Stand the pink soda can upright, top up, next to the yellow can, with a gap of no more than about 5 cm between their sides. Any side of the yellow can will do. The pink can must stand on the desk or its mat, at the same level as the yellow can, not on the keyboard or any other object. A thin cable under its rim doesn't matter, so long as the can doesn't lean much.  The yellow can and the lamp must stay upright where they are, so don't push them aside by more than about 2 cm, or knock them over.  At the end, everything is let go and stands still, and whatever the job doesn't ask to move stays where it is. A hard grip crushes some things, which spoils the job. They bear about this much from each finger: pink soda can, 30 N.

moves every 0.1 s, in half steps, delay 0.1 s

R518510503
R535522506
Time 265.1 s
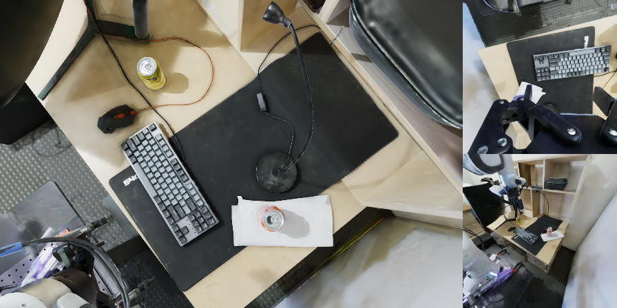C584 R450651214508600506460498591088e344584145

R569540512501502498500
R596556514
R627574518499502496500
R648584517497502497500
R661588520496502495500
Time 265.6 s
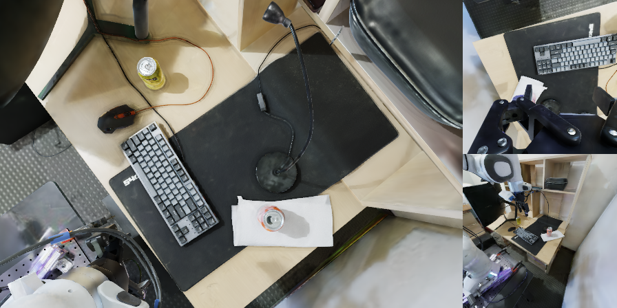C584 R461659217510599508462497592088e352580150

R670586521
R673586524496500495500
R675584524496500495500
R675584526496502495500
R673586526
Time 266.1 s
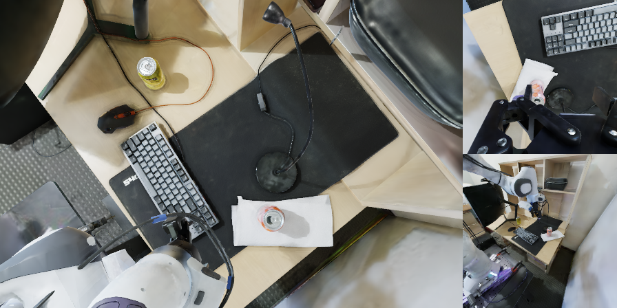C584 R488676221513599507464498593088e377576165

R672590529498500494500
R671594531500500494500
R658598531
R645600531501502496500
R621594526
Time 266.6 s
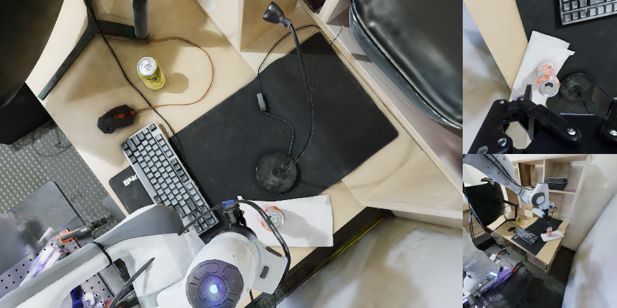C584 R517696225516598505466501594088e403583179

R599588524
R572568518
R554550513
R536526510
R525506507
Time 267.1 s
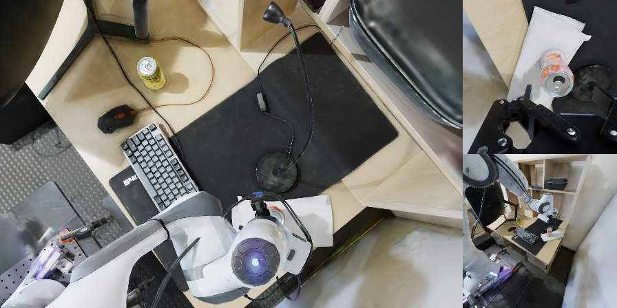C584 R527710228517598504467502594088e417592186

R519494507
R516490505
R514490504
R511494503
R509496501
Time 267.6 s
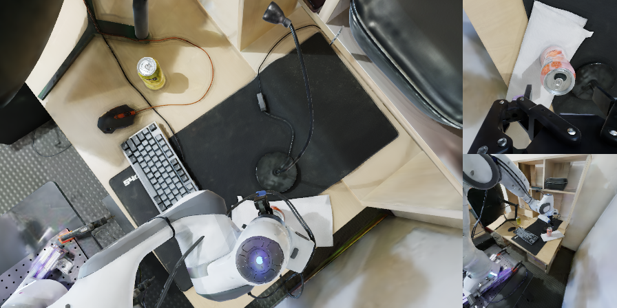C584 R529710228517598505467501594088e418593187

R507498502
R505500503
hold
hold
hold
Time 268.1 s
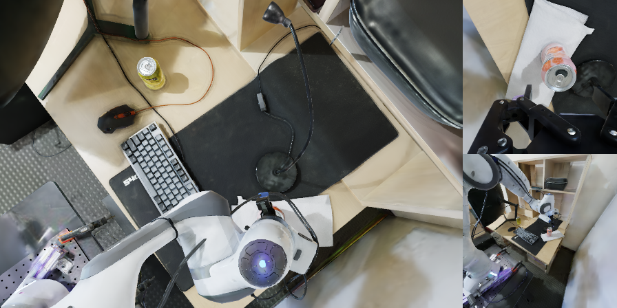C584 R530710228518598506466501594088e419594187

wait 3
R499516498
R500532500
R501556502
R506572505
R506574505
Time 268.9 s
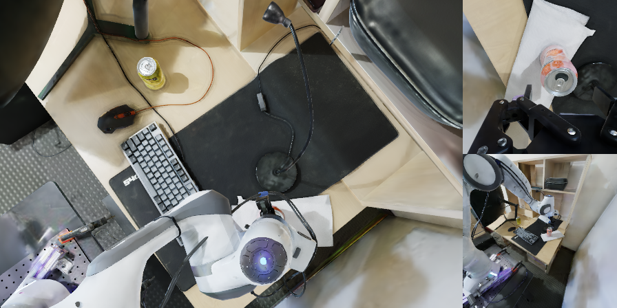C584 R530714229517598506466500594088e421595188

R507570504
R507554504
R509538503
R509522503
R507512504
